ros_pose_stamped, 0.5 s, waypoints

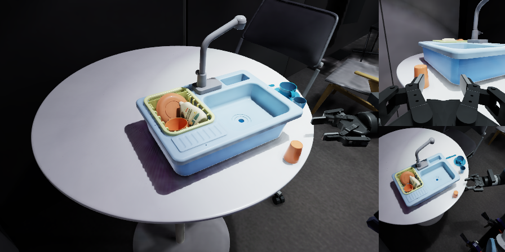R 503 -143 55, 55 84 -3, 84 -55 -2, 56. Camera 314 459 507, 60 -46 -65, -61 -79 1
pose: {position: {x: 0.5027, y: -0.1430, z: 0.0554}, orientation: {x: -0.633, y: -0.337, z: -0.610, w: 0.337}}
gripper: {position: 0.0565}

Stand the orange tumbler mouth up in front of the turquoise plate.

pose: {position: {x: 0.4781, y: -0.0839, z: 0.0305}, orientation: {x: -0.628, y: -0.344, z: -0.612, w: 0.337}}
gripper: {position: 0.0563}
